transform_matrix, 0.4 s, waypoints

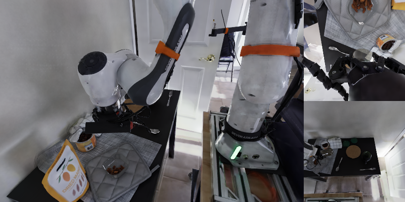R 480 100 130, 18 -36 -92, 94 35 5, 76. Camera 182 498 547, 27 -80 -54, -95 -30 -3
matrix: -0.300 0.936 0.182 0.480 0.867 0.347 -0.358 0.100 -0.399 0.050 -0.916 0.130; gripper: 0.076

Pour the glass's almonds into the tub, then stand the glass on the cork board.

matrix: -0.310 0.946 0.091 0.503 0.950 0.313 -0.014 0.043 -0.042 0.083 -0.996 0.145; gripper: 0.036
